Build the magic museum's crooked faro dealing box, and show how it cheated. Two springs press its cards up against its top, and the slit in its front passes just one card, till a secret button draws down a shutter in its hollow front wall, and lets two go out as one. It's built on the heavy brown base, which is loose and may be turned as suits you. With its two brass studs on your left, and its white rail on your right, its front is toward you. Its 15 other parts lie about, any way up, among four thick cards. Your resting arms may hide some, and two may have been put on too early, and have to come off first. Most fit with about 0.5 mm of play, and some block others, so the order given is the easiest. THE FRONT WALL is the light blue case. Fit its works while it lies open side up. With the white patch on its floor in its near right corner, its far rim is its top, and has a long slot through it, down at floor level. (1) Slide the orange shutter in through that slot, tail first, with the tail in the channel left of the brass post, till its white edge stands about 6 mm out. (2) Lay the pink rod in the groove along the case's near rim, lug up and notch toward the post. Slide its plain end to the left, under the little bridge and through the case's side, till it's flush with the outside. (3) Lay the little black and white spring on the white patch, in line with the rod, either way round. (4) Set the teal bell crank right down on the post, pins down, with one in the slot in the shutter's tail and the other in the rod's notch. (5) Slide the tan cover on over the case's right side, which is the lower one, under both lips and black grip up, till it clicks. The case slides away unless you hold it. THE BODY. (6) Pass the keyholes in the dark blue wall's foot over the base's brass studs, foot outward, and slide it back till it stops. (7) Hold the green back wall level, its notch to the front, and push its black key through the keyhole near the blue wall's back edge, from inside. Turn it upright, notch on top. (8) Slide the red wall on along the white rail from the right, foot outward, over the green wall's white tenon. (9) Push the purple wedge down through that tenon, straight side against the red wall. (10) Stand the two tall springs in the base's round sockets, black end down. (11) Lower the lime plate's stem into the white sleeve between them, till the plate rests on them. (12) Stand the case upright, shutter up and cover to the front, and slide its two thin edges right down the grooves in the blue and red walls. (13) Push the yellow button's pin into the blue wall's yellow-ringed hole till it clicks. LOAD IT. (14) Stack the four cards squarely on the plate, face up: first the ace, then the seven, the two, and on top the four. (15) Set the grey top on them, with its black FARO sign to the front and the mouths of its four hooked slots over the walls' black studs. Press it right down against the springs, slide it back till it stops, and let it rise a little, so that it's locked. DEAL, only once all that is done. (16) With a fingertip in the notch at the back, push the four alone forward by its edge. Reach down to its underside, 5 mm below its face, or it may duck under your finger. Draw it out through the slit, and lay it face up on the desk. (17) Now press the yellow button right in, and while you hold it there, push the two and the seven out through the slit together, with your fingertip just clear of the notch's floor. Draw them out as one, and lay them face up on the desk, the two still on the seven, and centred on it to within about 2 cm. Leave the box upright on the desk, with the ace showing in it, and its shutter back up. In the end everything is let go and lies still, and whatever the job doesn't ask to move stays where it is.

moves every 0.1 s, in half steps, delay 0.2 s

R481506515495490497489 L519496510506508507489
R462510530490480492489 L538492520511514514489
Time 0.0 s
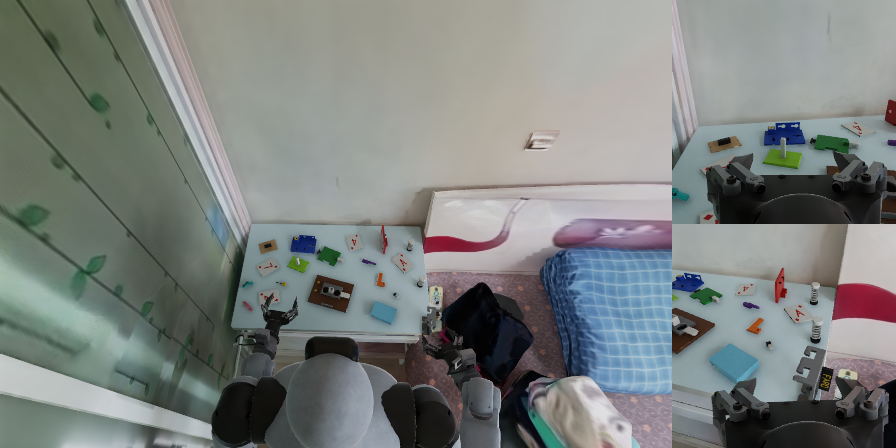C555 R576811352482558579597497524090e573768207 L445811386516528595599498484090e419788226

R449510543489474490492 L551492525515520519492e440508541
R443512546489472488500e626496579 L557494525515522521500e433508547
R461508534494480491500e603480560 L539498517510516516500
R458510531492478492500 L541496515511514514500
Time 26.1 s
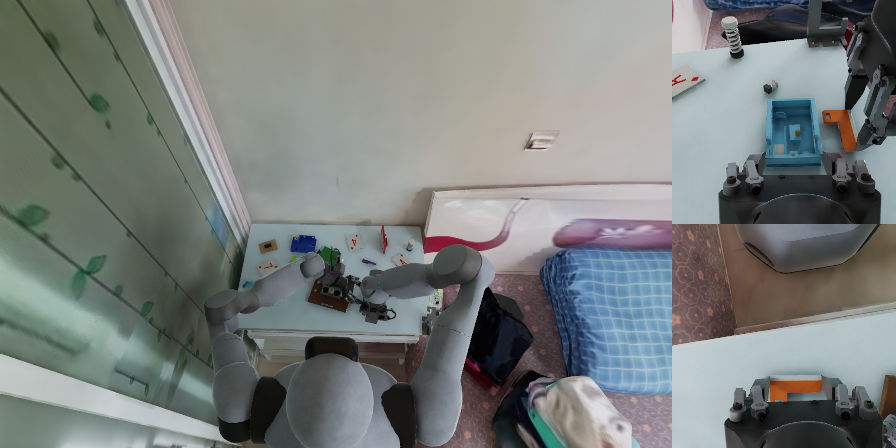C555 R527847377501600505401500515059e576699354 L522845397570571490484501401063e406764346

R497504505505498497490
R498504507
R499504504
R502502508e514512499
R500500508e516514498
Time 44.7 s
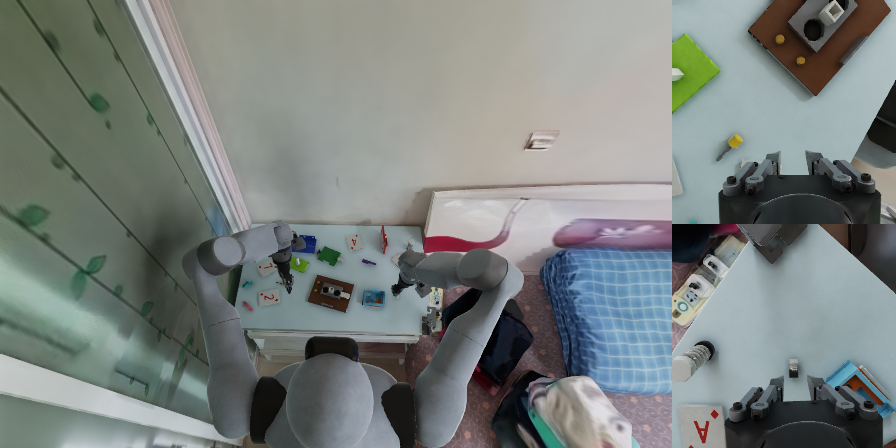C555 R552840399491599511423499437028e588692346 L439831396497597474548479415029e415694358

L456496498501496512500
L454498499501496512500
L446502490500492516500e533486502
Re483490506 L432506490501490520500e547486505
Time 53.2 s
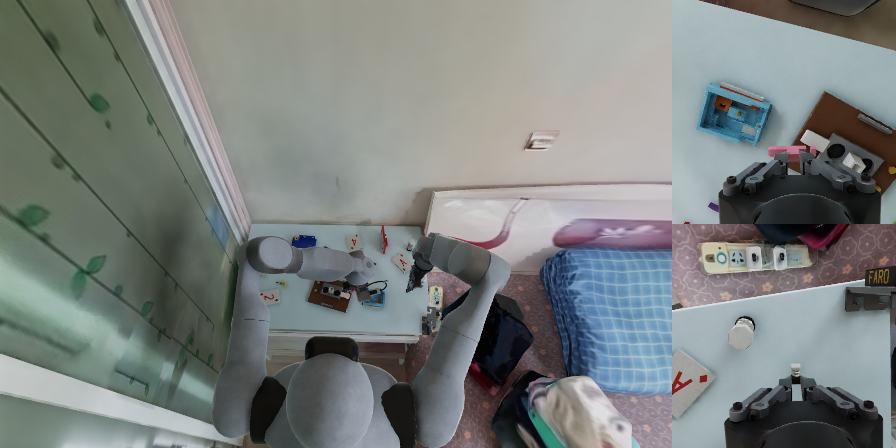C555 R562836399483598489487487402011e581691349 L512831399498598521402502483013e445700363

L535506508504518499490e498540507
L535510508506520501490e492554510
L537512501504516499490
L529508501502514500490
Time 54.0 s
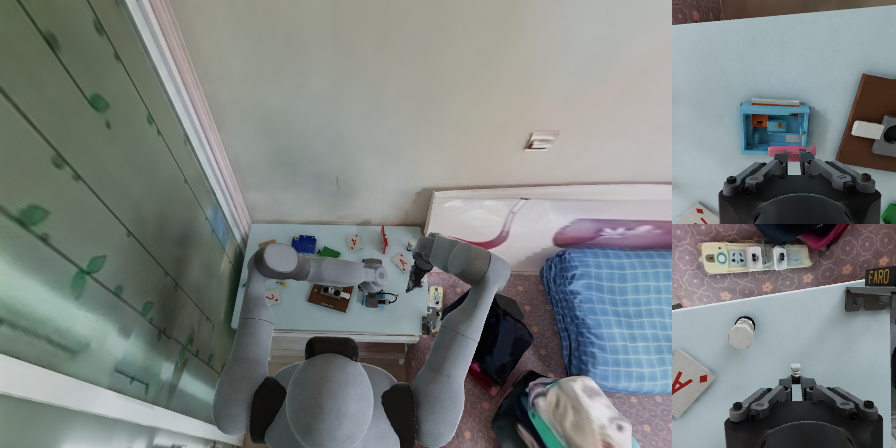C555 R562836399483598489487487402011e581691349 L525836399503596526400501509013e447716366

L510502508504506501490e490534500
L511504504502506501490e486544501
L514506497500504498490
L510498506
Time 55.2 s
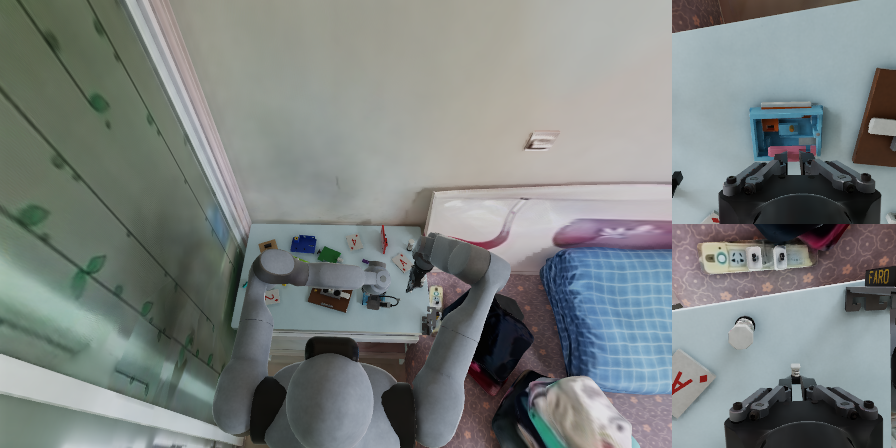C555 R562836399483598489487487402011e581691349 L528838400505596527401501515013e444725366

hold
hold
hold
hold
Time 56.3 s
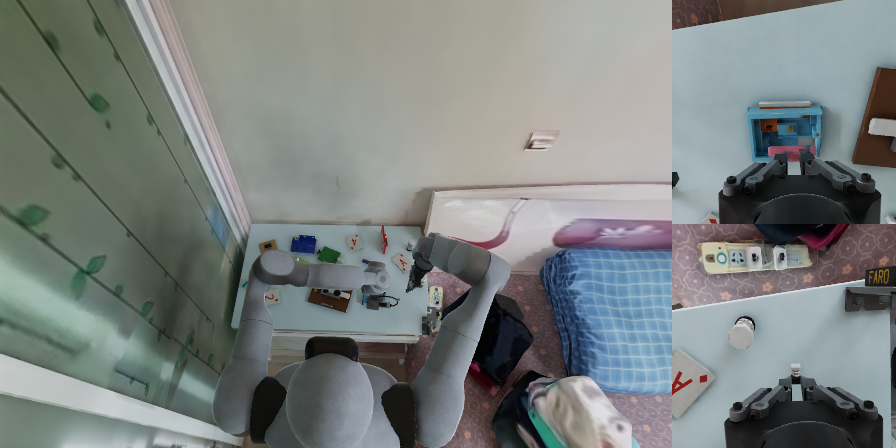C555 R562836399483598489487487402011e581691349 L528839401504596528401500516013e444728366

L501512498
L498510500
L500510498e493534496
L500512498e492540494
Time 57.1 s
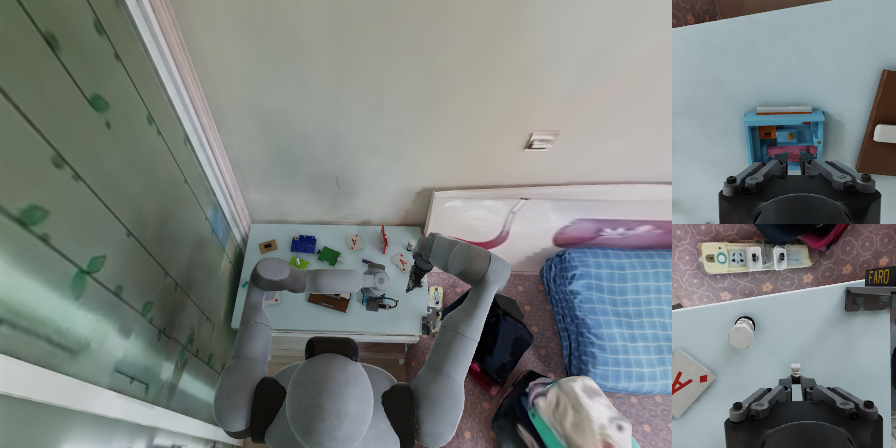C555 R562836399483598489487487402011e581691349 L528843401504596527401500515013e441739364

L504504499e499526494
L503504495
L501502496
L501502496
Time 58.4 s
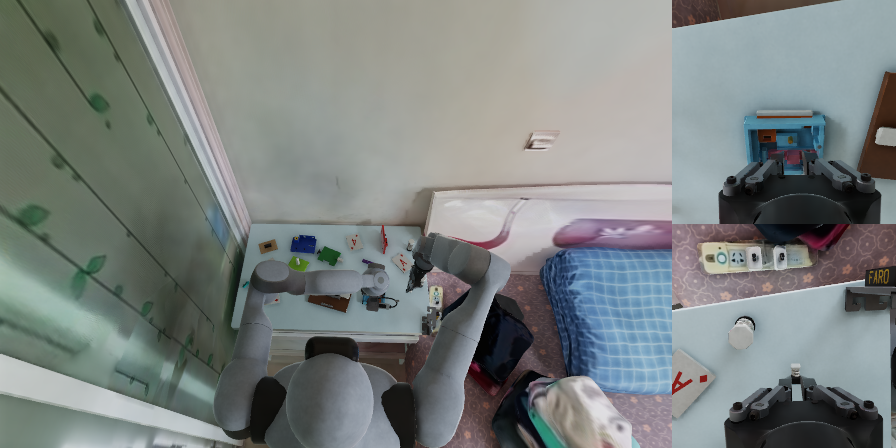C555 R562836399483598489487487402011e581691349 L528844400504596526401501514019e441742364

L501498504
L499498504
L505496503
L512494499
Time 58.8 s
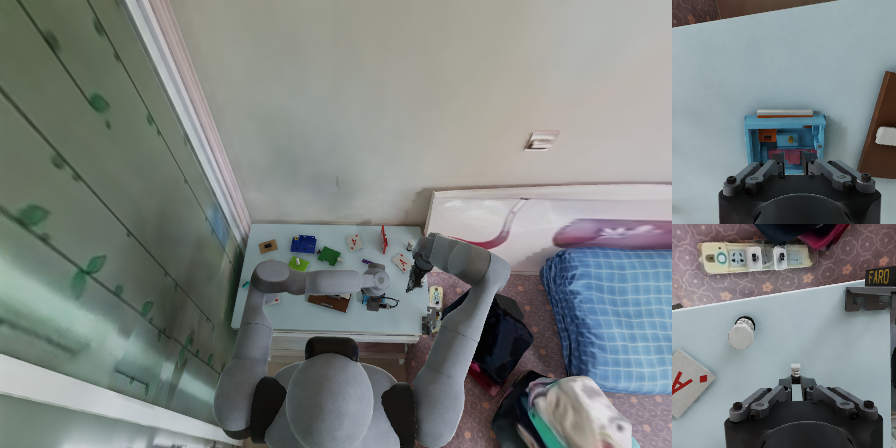C555 R562836399483598489487487402011e581691349 L528844401504596526401500514019e441741364

L514494499
L514496499e507518496
L513498501e507522494
L515504494
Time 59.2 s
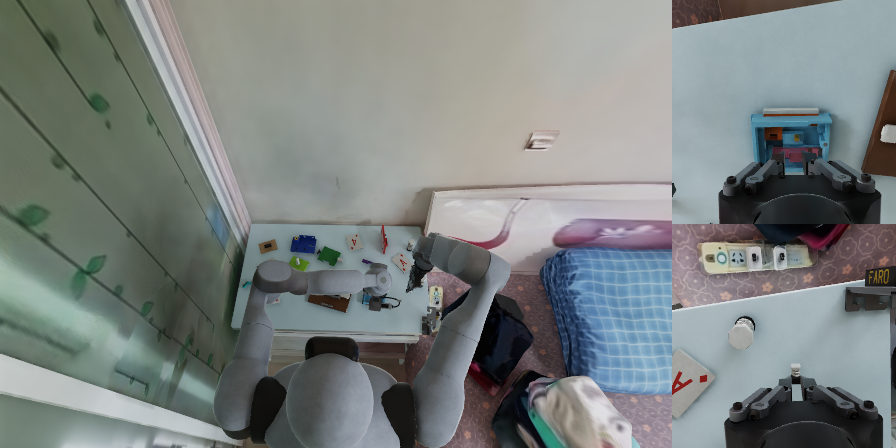C555 R562836399483598489487487402011e581691349 L530843401504596527401500515019e443742363

L515504494
L514502497
L511502495
L507502496
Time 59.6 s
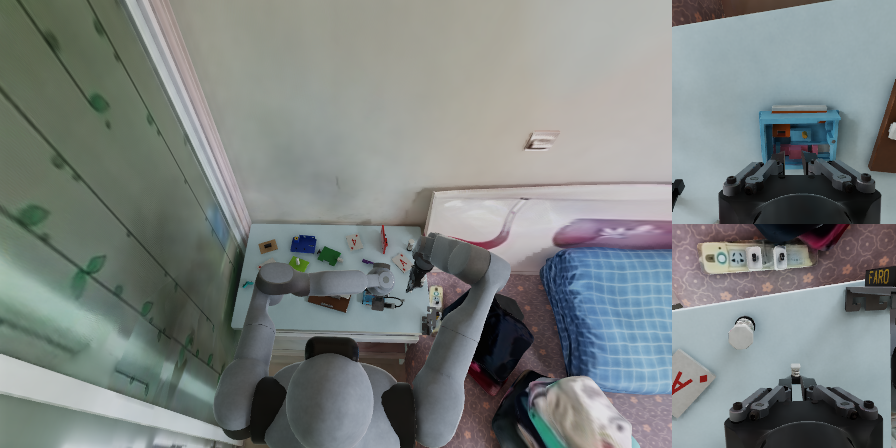C555 R562836399483598489487487402011e581691349 L533843401504596527401500514019e444744363

L507502496e503518495
L505502497e501518496
L505504495
hold
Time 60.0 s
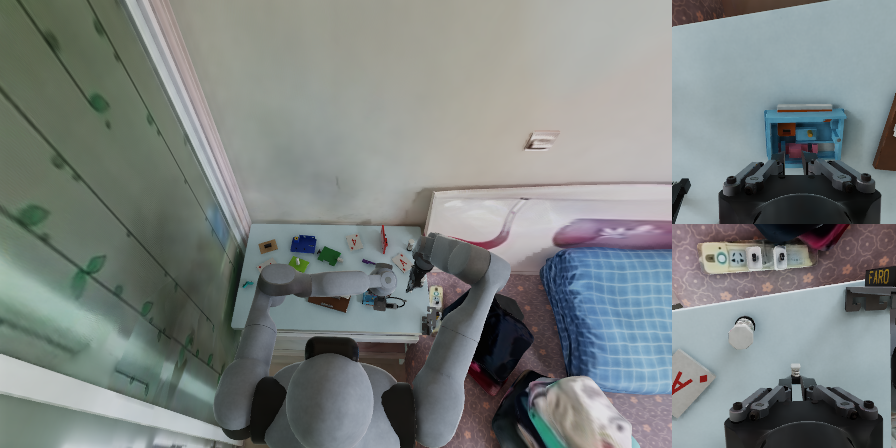C555 R562836399483598489487487402011e581691349 L534843400504596527401500514019e445745363

hold
L501488494
L500472490
L476458493501500504500
L452452499504498509500
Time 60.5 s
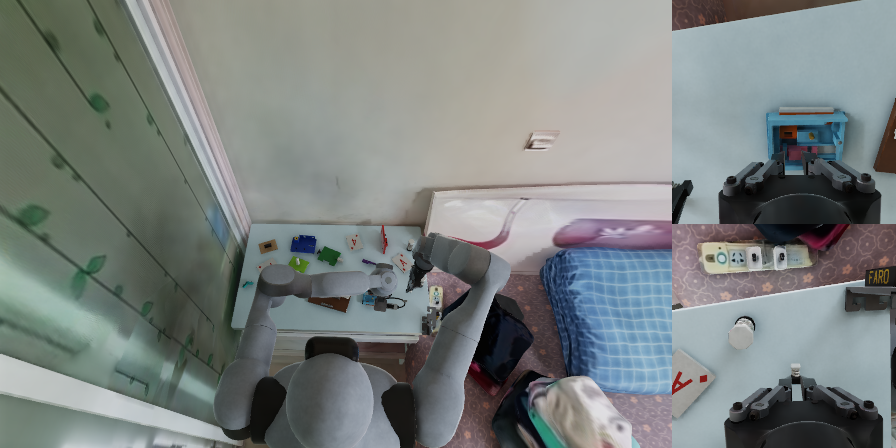C555 R562836399483598489487487402011e581691349 L534841399504596526401500514019e444745363

L453460501504496509500
R480502501 L451476499504496507500
R459504502 L435486503502496510500
R443506501 L425492506503494514500e471462507
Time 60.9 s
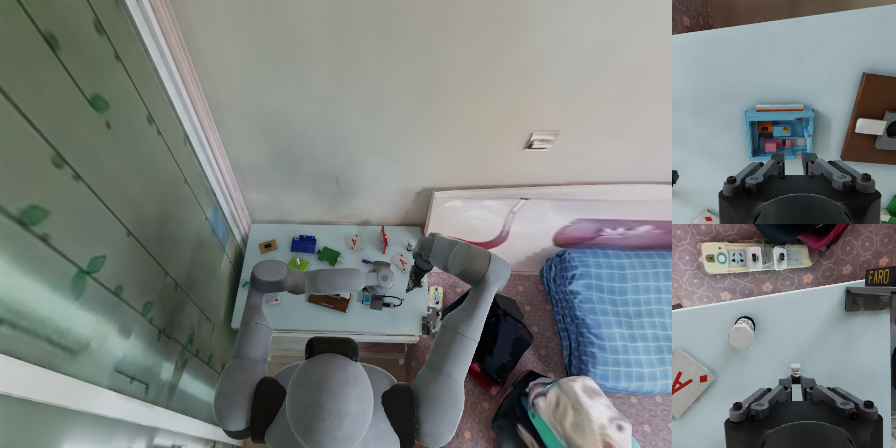C555 R561836400484598489486487402011e580691350 L524833399497596529401493512019e440740364

R462506497 L453494503502496510500e487460507
R456506496 L450496506504498509500
R440508500 L433500506505496511500
R424510500 L421502505503496514500
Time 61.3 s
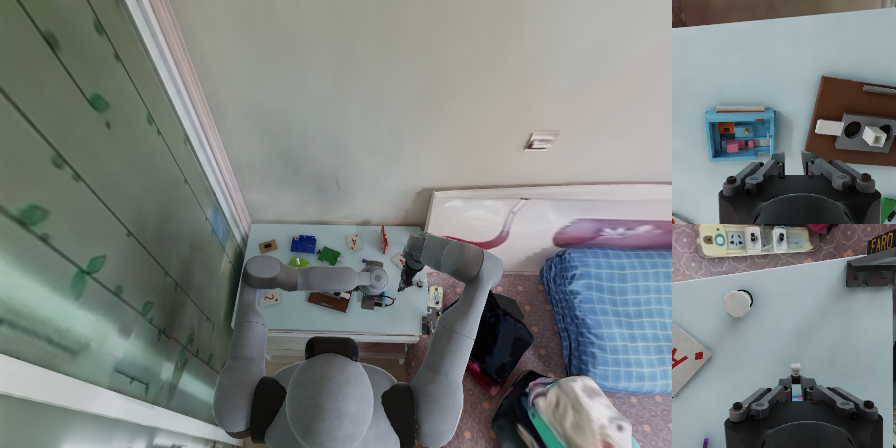C555 R553836400484598490486487402011e576691352 L513832400489595530401486509019e435735365

R452508497e497512505 L451500501502498510500e489464505
R452508497e503514503 L450498504504496509500e493456504
R440508500 L436496507505496513500
R426508499 L423500506503496514500
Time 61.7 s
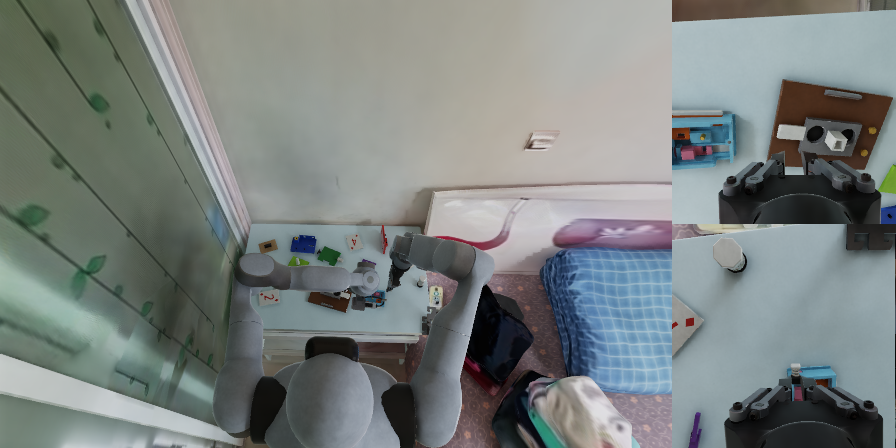C555 R541837401484598489486487402011e572693354 L500832401481593532403478505019e430731365

R451506499 L450502504502496508500
R459506500502500500490e503516505 L448500504504496509500e494466501
R457506502e505520505 L435500503505496511500e494456501
R442506497 L423498506504496516500
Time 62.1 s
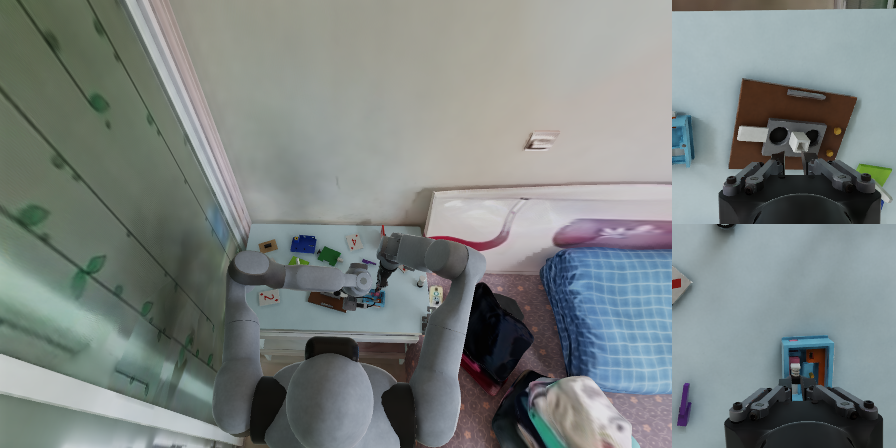C555 R530838401485598490487488402011e569695355 L488832401473590533404471501019e427726365

R463506499 L447500502502496510500
R484504500 L449500502502496508500
Re520514499 L435498505503496512500e493468498
Re524516498 L421500506505494513500e496462499
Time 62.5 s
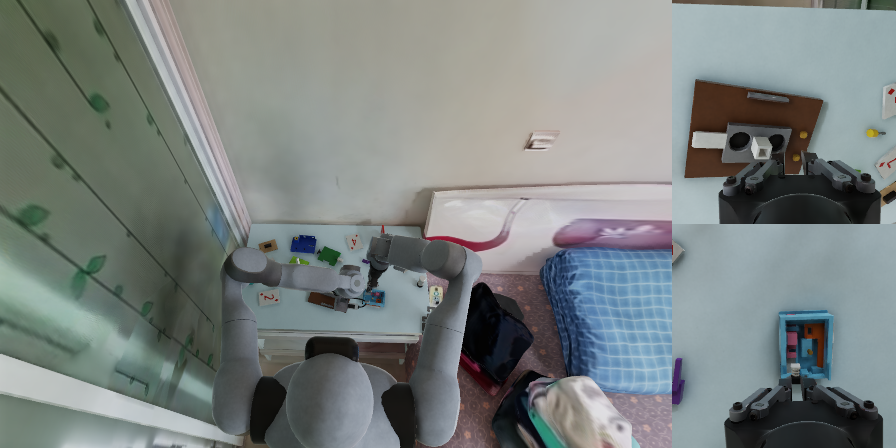C555 R522839401484598490487488402011e569698356 L476832402465587534407464498019e425721365

L448498506504498509500
L447500502502498510500
L435498505503496512500
L421500505503494514500e495472497
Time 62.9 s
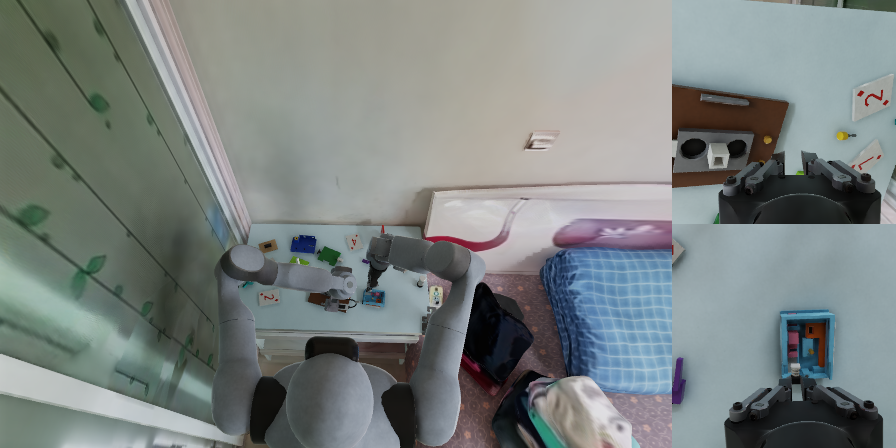C555 R522839401484598490487488402011e571699356 L464832403458583536410457495019e424716364

Re520514497 L447500502504496509500e508468500
Re522514497 L448498504505498511500
L437500503503496512500
L423500504503494514500
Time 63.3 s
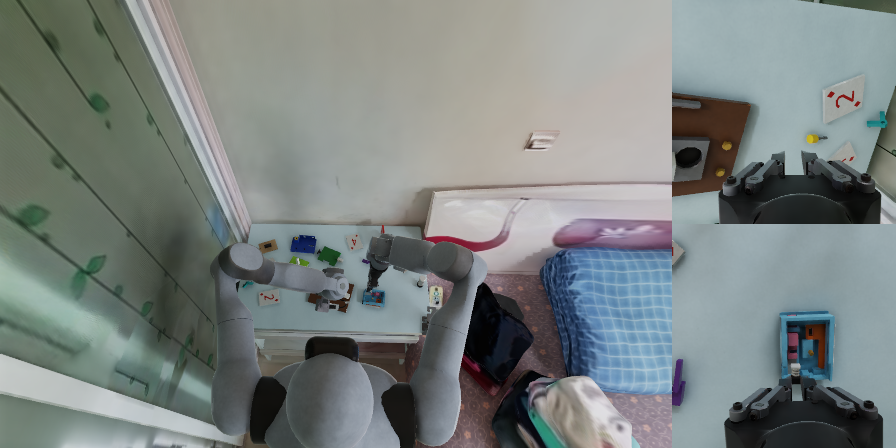C555 R522839401483598490486488402011e573700356 L452832404450579536414450491019e423712364

L446498505504496509500e504480499
L447498502504496509500e510478500
L435496505505496511500
Re514510497 L423500504503496514500
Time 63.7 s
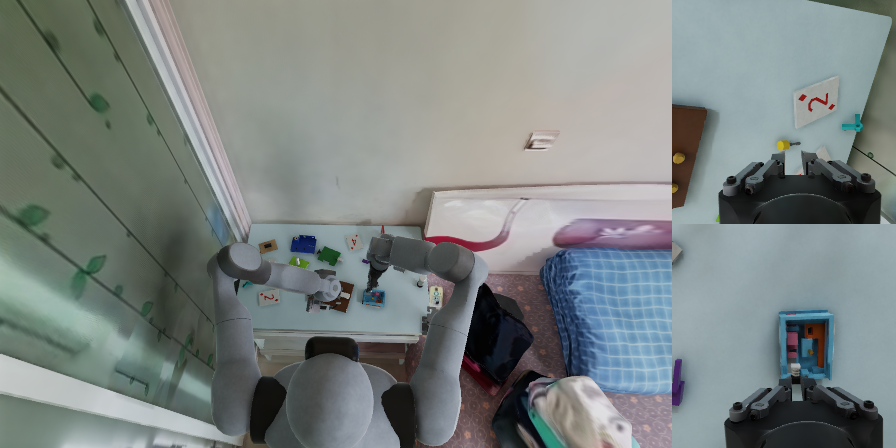C555 R522839401483598490487488402011e574701356 L440832405443574537418444487019e422711363

Re514510497 L447500502502496510500
L447502502502496510500e508490500
L433504506505496511500e509492502
L421502506506494515500
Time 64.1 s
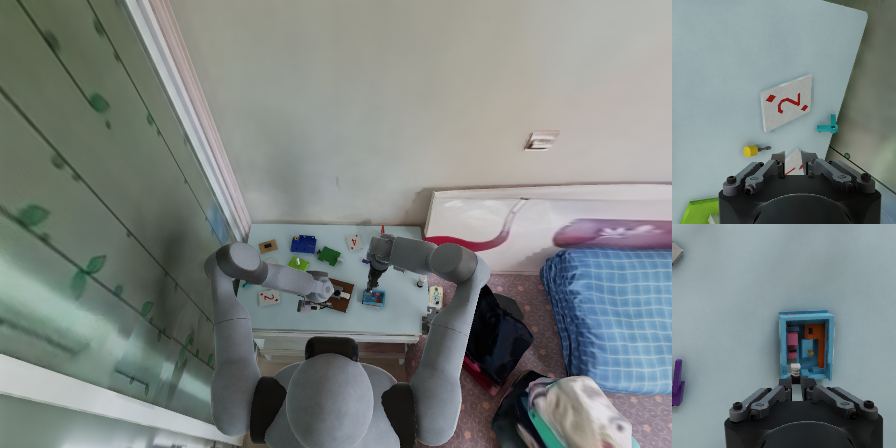C555 R522839401483598490487488402011e575702356 L428832405437569536423439483019e421710363

L448502504504496509500
L449514502502496510500
L440522500503496512500
L436522499503494514500e512522505
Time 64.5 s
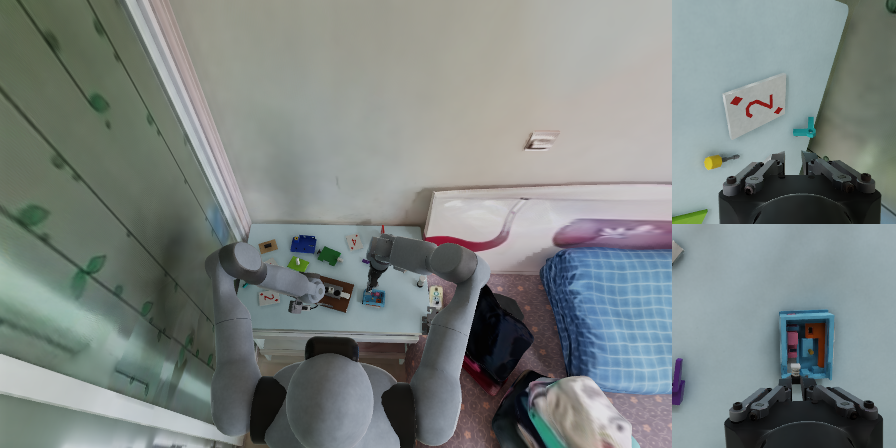C555 R522839401484598490487488402011e575702356 L415833407430561537429433479019e422711363

L447518500502494510500e514516505
L472510503
L477512499501498504500
L479518499501498506500
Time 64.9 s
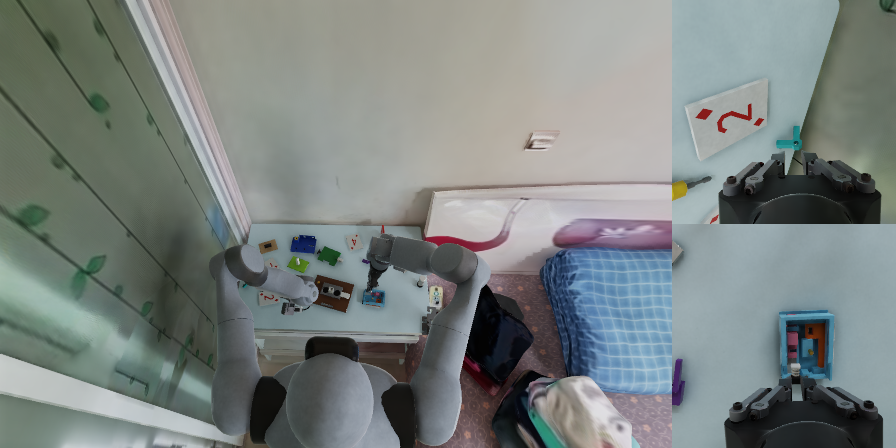C555 R522839401484598490487488402011e575702356 L407836407426557536434429476019e423714364

L477518499501498506500
L482514500
L484510502503500503500
Re508506498 L485510499e511510502
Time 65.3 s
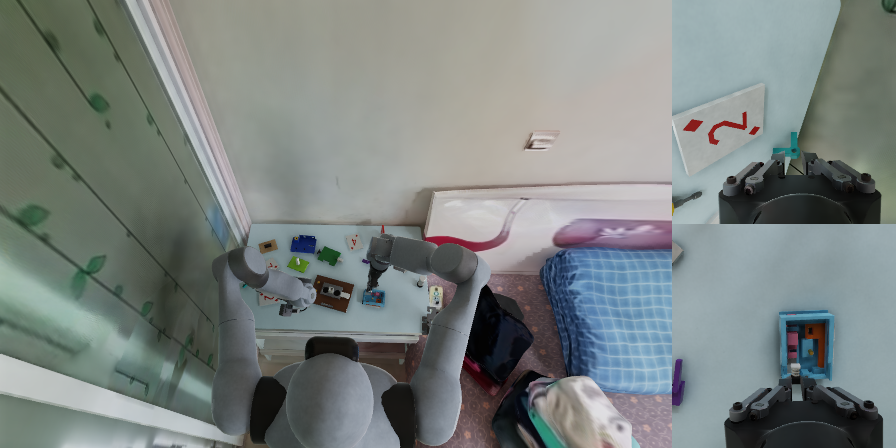C555 R522839401484598490487488402011e575702356 L403839408424554536436427474019e424717364

Re508506498 L487510497501498504500
L488508501
L487510499
L489508498
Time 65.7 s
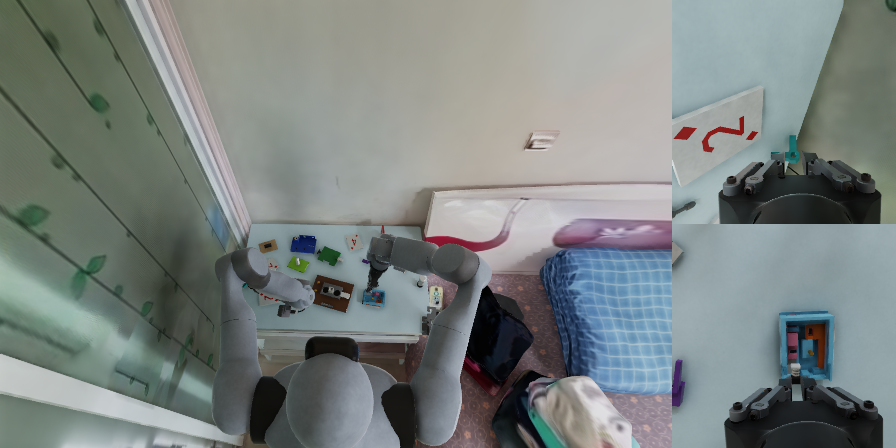C555 R523839401484598490487488402011e576703355 L401840408423552536438427473019e425718365

L493504498
L496502499
L498502499
L498502499
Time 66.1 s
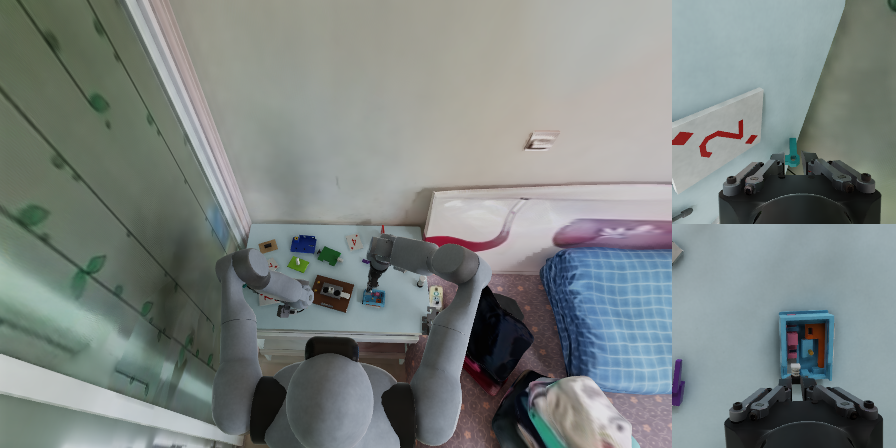C555 R522839401484598490487488402011e576703355 L400841408423552536438426473019e425719365

L496502499
L498502499
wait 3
R500504500
R500510500
R500510500
R500510500
R498512500
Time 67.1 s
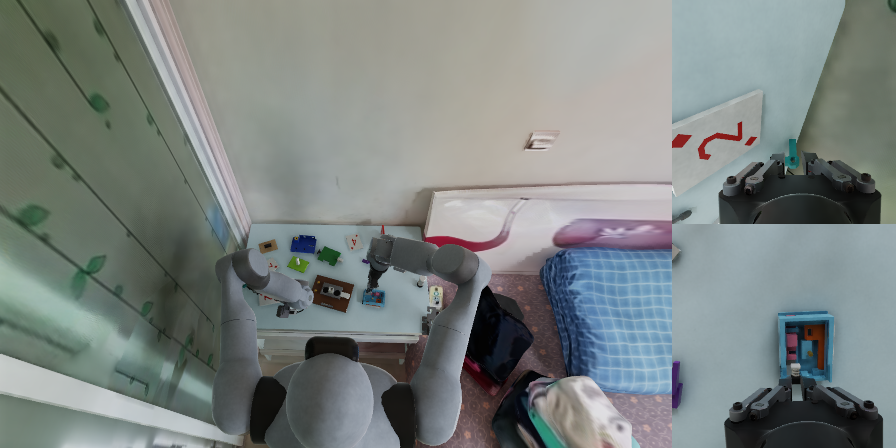C555 R523841400484598490486487402011e576704356 L400841407423552536438426473019e425719365

R498512500
R497510503
R493508504
R495508503
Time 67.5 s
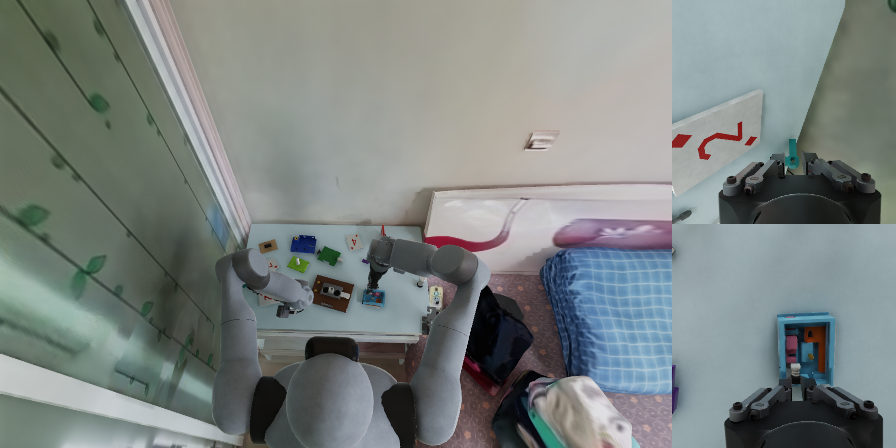C555 R523843400483598490486487402011e576705356 L400841408423552536438426473019e425719365

R497508503
R497508503
R497508503
R497506503
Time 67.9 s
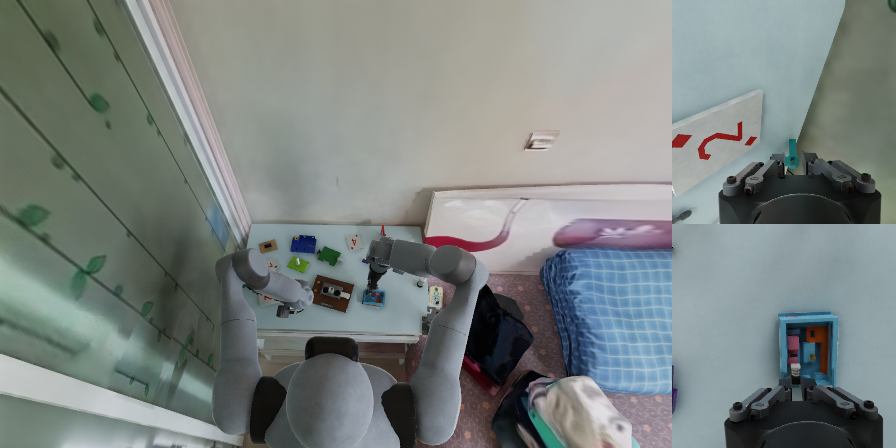C555 R522844401484598490486487402011e575706357 L400841408423552536438426473019e425719365

R498504507
R499502504
R499504502
hold
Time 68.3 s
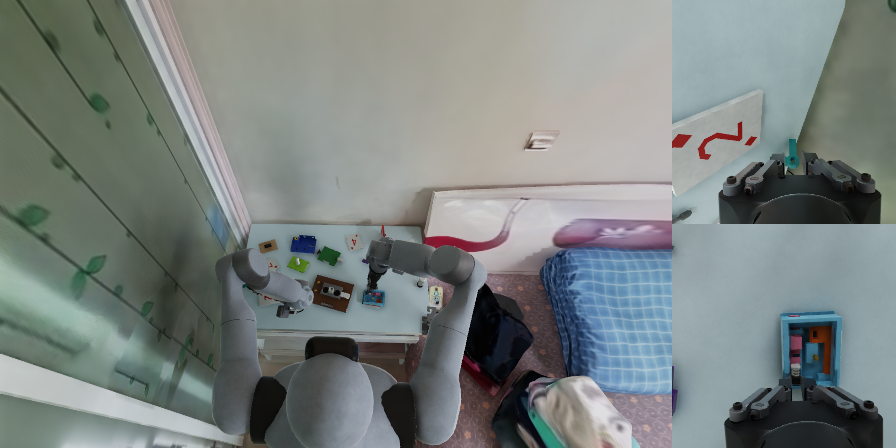C555 R522845401483598490486488402011e575707357 L400841408423552536438426473019e425719365

hold
hold
hold
hold
hold
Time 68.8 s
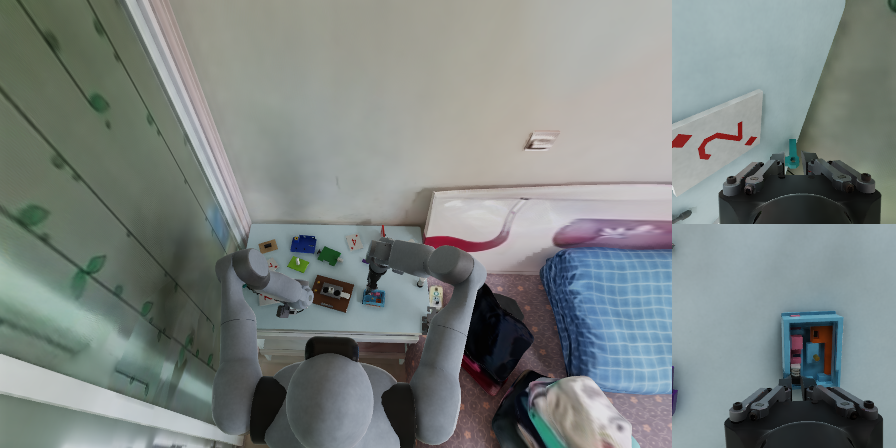C555 R522846401483598490486488402011e575708357 L400841408423552536438426473019e425719365

hold
R500500500500500500514 L494502501
R500500500500500500505 L490504502
L486506503499500502500
R500494500 L488504503
R500488500 L492504502
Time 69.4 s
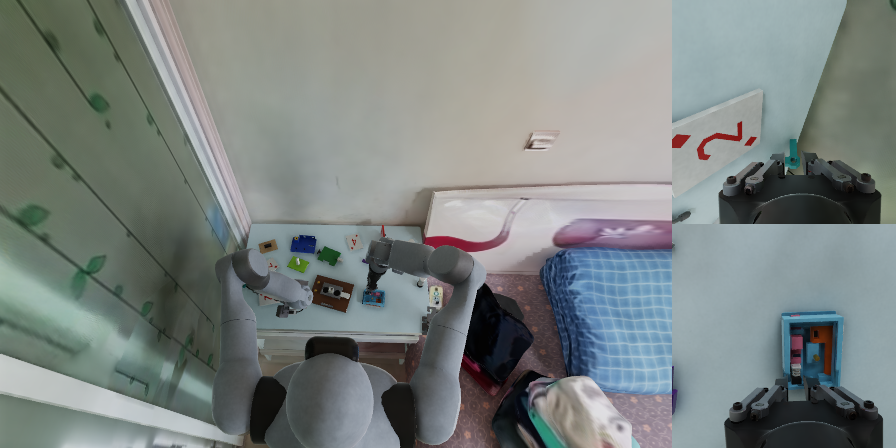C555 R522846401484598490487488402017e574707357 L399842408422552536438426473019e425720365

R502484501 L494504501
R503484503 L492504502
R505486503 L492502502
R504486501 L492502500
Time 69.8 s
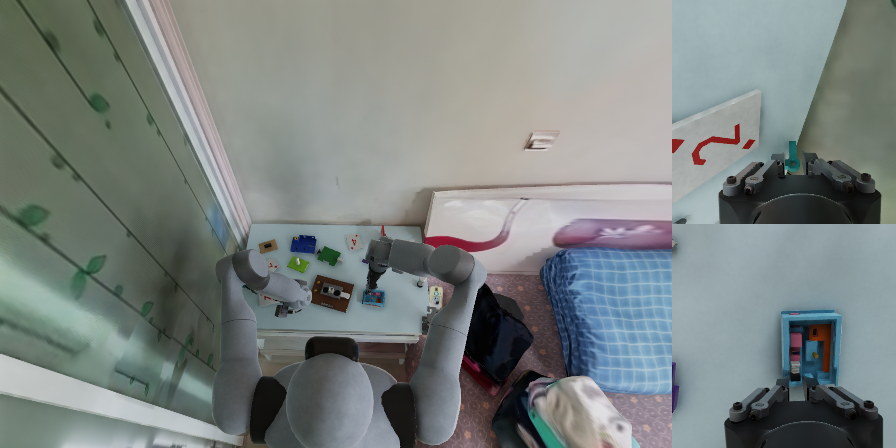C555 R522844401484598490487488402016e575706357 L398843408422552536439426473019e425721365

R504484501 L492504500
R504484501 L490504502
R504484501 L490502502
R504486501 L490502502
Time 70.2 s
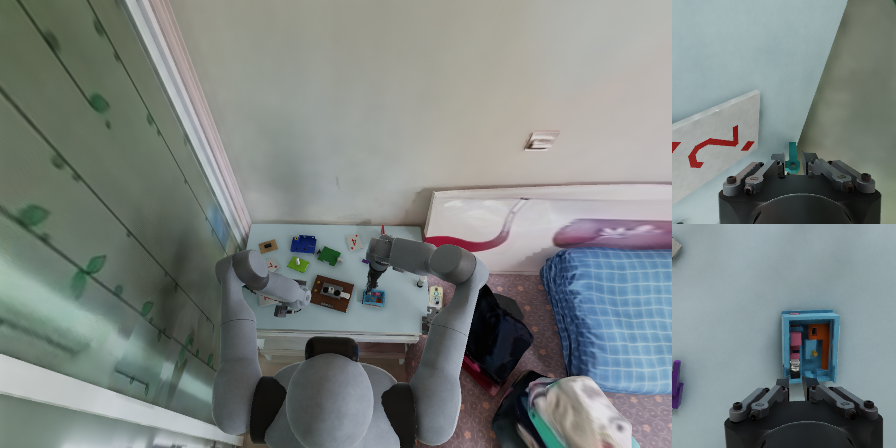C555 R522841402484598490487488402016e575704356 L397843409422552536439426473019e425721365

R505484503 L492504502
R504486501 L492504502
R504492501 L490504502
R504498499 L488506503
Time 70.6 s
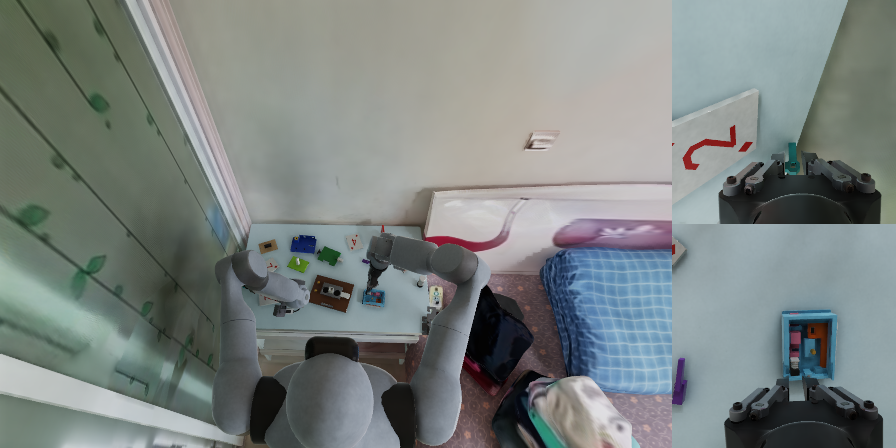C555 R522839402483598490487488402016e575703356 L396844409422552536439426473019e424722364

L490504500500500500482
L494502499500500500482
L498500499500500500491
L498500499500500500493
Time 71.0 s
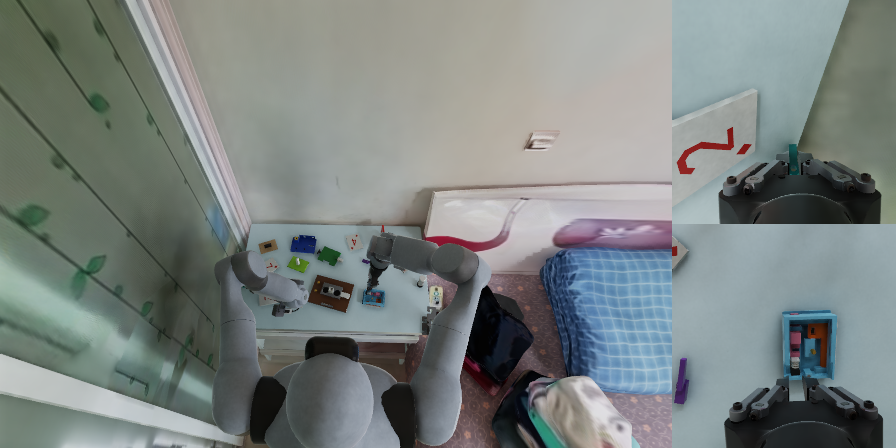C555 R523839402483598490487488402016e576703355 L395844410422552536439426473008e424722364

L498500499500500500493
L498500499500500500493
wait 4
R507492496504502507540 L506472501501498496493
R515486494506502517540 L514444499502498493493
R526488490508502523540 L537438501506494480493
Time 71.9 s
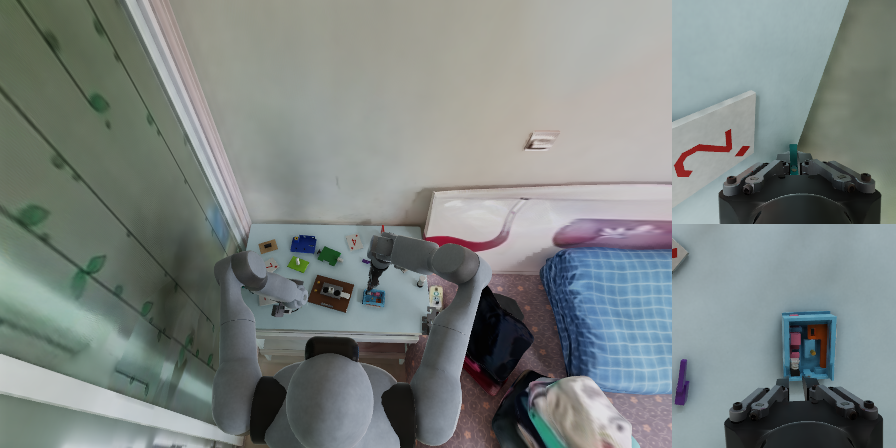C555 R523838402482598491487488402027e579702354 L394843409422552535438426473008e422719364

R529494485508502527532 L557450497505492470493
R523498486505502519521 L547464499505494476493
R525500486505502519510 L555474497505494476493
R525498484508500527500 L566482492505490470493
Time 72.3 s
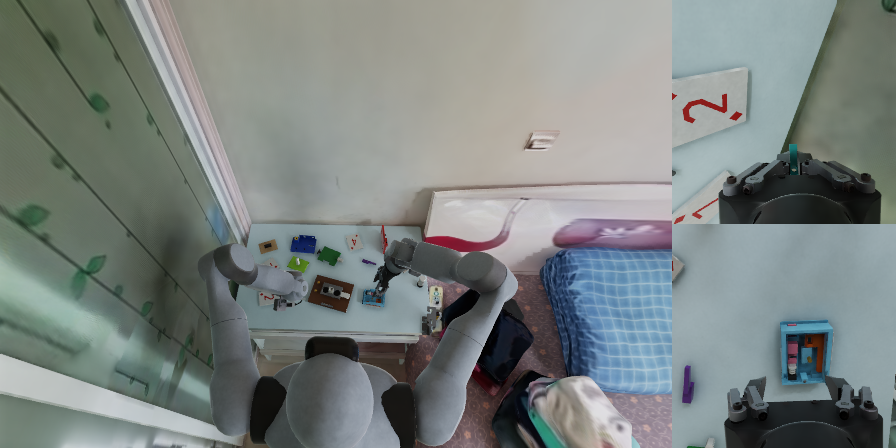C555 R529836400466594497486491401076e593703346 L402833409429562534429437468008e416708361

R530504487507504519500 L556482501505492476493
R525508484504502518500 L555490499503492477493
R521504485508500525500 L568496494503490470493e483482490
R530510487505504519500 L559492498505492476493e487484491
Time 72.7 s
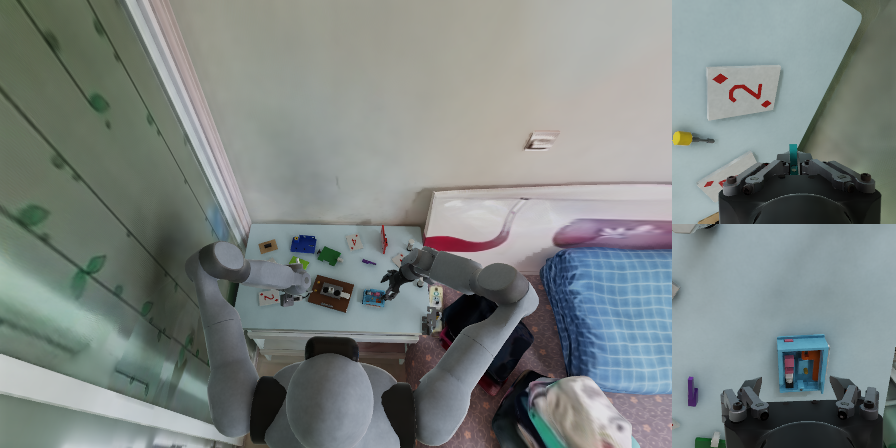C555 R533835398451587502488495401078e603706339 L413831407439573531422451462008e411703359

R526514490504504518500 L557492499503492479493
R519512491508502523500 L568498494502488473493
R524516490505504519500 L562496500502490475493
R517520494504502516500 L562496500500490475493
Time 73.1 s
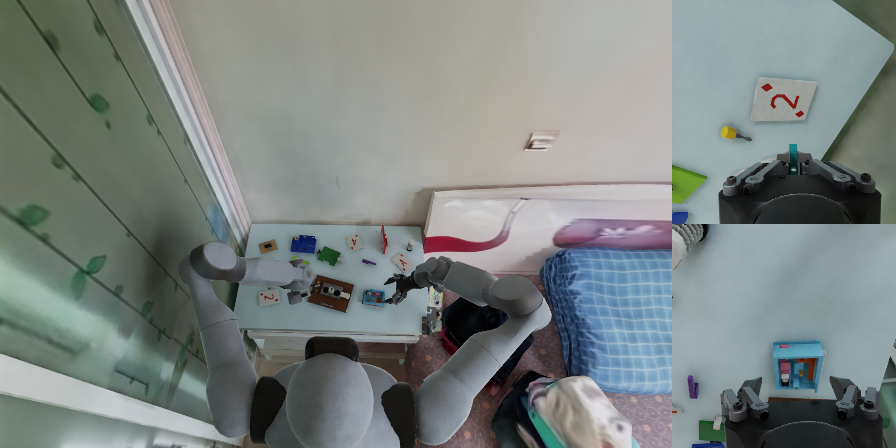C555 R538836395437578507487498401078e610711333 L425830406452583528417467454008e407701357

R508518500506502515500 L569498496500488473493
R510520498505502511500 L561498498501490477493
R506510499501502506500 L560500494499490478493
L570500492498486474493
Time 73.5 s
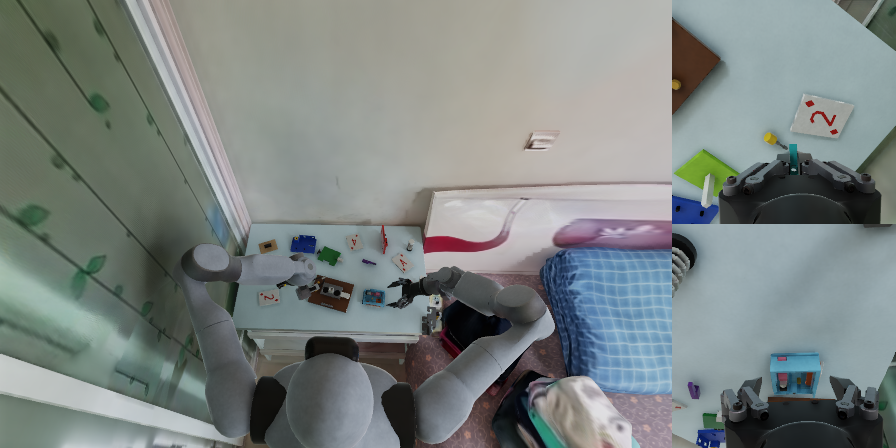C555 R541839394430570510486500401078e613717330 L437830405465590525417482448008e404702355

L561498496499488478493e480524494
L559500498497488478493e481528496
L568502494493486473493
L559498498497488478493
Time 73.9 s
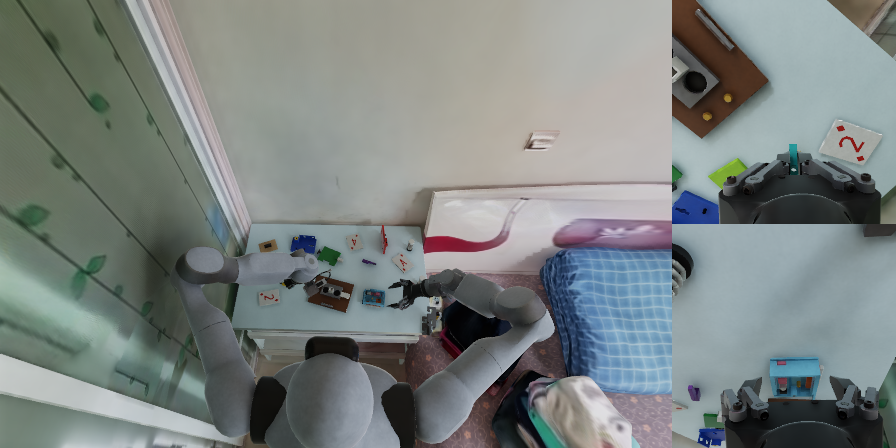C555 R541840394429570510486500401078e614718330 L449830403478595521420494441008e401706355

L557498499497488478493
L570500493493484473493
L555498497495486479493
L557498499495488479493
